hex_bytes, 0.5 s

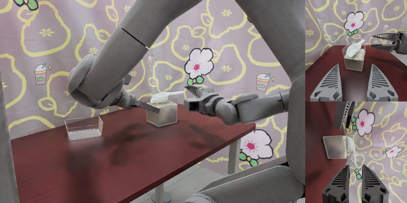R 146 300 1174, -34 5 94, -1 -100 5, 49. L -27 351 1151, 63 46 63, 71 0 -71, 119. Camera 438, 0 27 96, 100 0 0

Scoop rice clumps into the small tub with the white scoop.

80F7A37FF7A47EE7369748167CA7DB72778E850000
